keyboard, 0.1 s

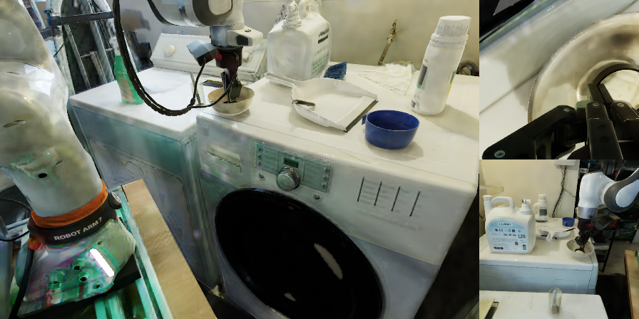R -46 319 766, -3 100 0, -29 -1 96, 3. Camera 347, -4 56 83, 100 7 0

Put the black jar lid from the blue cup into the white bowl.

> z16
